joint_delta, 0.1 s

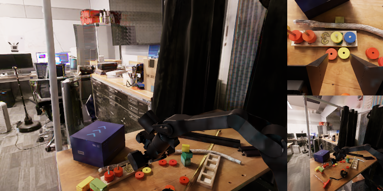R joints 7 112 90 -36 6 13, 497 45 63, 55 -3 -83, -11 -99 -4, 46. Camera 51 462 506, 71 -65 -27, -68 -73 -2

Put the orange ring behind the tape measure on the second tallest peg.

R490521535392471571501
